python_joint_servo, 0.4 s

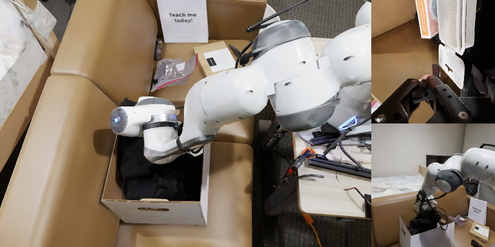R joints 34 70 -29 -86 15 123 55, 561 6 187, -34 -38 -86, 67 54 -51, 48. Camera 478 507 1198, 2 -46 -89, -100 -5 0
arm.servo_j([0.598, 1.226, -0.512, -1.495, 0.270, 2.151, 0.961])
arm.gripper.move(0.048)

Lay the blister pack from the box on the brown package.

arm.servo_j([0.561, 1.267, -0.490, -1.471, 0.281, 2.182, 0.930])
arm.gripper.move(0.008)
